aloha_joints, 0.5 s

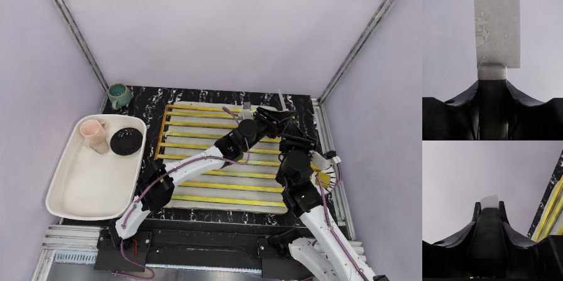R joints 26 52 47 3 49 77, 331 -261 358, 92 -40 -2, -12 -22 -97, 33. L joints -56 129 112 21 -9 -104, 377 -261 351, 68 -73 9, 12 22 97, 31. Camera -88 -7 985, 49 1 -87, 5 -100 2
[-0.975, 2.255, 1.959, 0.372, -0.153, -1.810, 0.35, 0.447, 0.908, 0.816, 0.052, 0.860, 1.347, 0.38]

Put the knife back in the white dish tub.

[-0.974, 2.262, 1.962, 0.382, -0.149, -1.817, 0.00, 0.443, 0.907, 0.818, 0.047, 0.858, 1.343, 0.00]
